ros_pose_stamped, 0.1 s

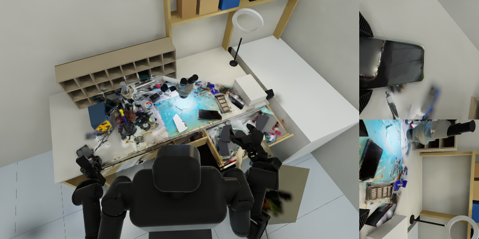R 369 -338 224, 94 24 -26, 26 -97 3, 94. L 271 539 4, 60 51 -62, 65 -76 0, 75. Camera -126 -7 1145, 51 -1 -86, -4 -100 -1
right_pose: {position: {x: 0.3687, y: -0.3378, z: 0.2238}, orientation: {x: -0.786, y: -0.112, z: -0.604, w: 0.067}}
right_gripper: {position: 0.0944}
left_pose: {position: {x: 0.2709, y: 0.5393, z: 0.0040}, orientation: {x: -0.844, y: -0.311, z: -0.410, w: 0.149}}
left_gripper: {position: 0.0746}

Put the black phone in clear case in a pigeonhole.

left_pose: {position: {x: 0.2712, y: 0.5397, z: 0.0063}, orientation: {x: -0.844, y: -0.311, z: -0.410, w: 0.149}}
left_gripper: {position: 0.0601}
